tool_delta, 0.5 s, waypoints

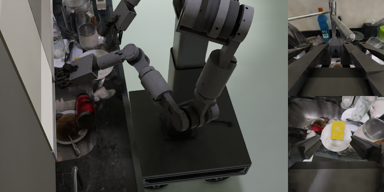R -169 1123 1118, -54 82 -20, -34 1 94, 74. L -352 1045 830, -89 46 -2, -3 0 100, 0. Base. Camera 1429, 0 81 59, 100 0 0

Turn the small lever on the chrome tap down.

R500500500500500500499 L495500504500500500500 B500500500
